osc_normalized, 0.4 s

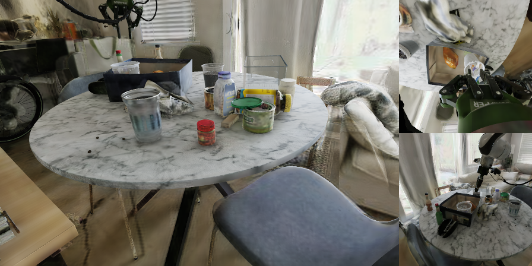R 577 59 248, 13 28 -95, -72 68 11, 33. Camera 88 -654 272, 69 57 -46, 62 -79 -6

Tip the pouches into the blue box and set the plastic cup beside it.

[0.160, 0.137, -0.096, 0.137, -0.104, 0.194, 0.24]
